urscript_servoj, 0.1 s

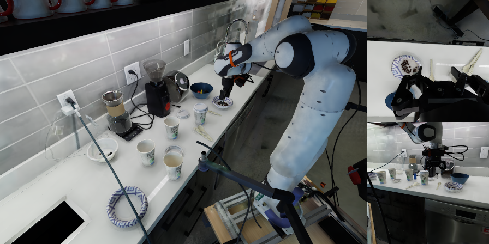R joints 16 5 -21 -124 2 128 -42, 544 -50 125, 0 -1 -100, -60 80 -1, 84. Camera -254 540 743, 72 -28 -64, -36 -93 0
servoj([0.2710, 0.0798, -0.3639, -2.1611, 0.0265, 2.2425, -0.7335])
rq_move(0)

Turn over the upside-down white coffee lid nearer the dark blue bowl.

servoj([0.2781, 0.0661, -0.3692, -2.1646, 0.0210, 2.2345, -0.7284])
rq_move(1)
